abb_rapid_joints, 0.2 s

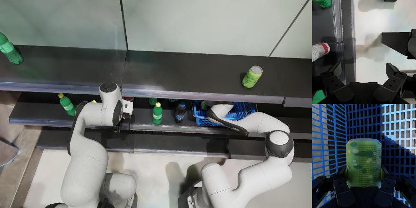R joints 109 -69 -110 -115 -101 123 97, 640 -338 43, 32 -17 -93, -94 1 -33, 59. L joints 1 -41 -1 -154 0 112 45, 324 251 303, -1 0 -100, -100 -1 1, 85. Camera -137 47 1250, 54 1 -84, 5 -100 2
T_ROB_R: MoveAbsJ [109.1,-68.7,-109.9,-115.0,-100.8,123.0,96.7], vmax, fine, tool0;
T_ROB_R: g_MoveTo 58.8;
T_ROB_L: MoveAbsJ [0.8,-41.4,-1.1,-153.7,-0.5,111.6,45.1], vmax, fine, tool0;
T_ROB_L: g_MoveTo 85.0;

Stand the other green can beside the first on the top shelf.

T_ROB_R: MoveAbsJ [104.7,-65.1,-108.7,-121.0,-108.7,126.0,105.9], vmax, fine, tool0;
T_ROB_R: g_MoveTo 18.8;
